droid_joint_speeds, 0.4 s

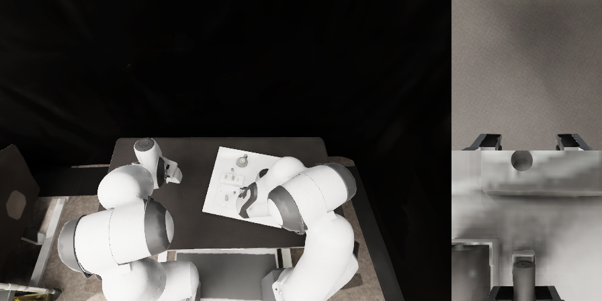R joints 30 17 -8 -157 21 173 61, 357 -138 38, -1 -1 -100, -24 -97 1, 14. L joints 4 -4 4 -151 0 147 67, 423 311 180, 0 0 -100, -24 -97 0, 39. Camera -81 49 1200, 54 -2 -84, -3 -100 1

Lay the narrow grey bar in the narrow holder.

[-0.02, 0.01, 0.02, 0.00, -0.01, 0.01, 0.01, 1.00, 0.00, 0.00, 0.00, 0.00, 0.00, 0.00, 0.00, 0.49]
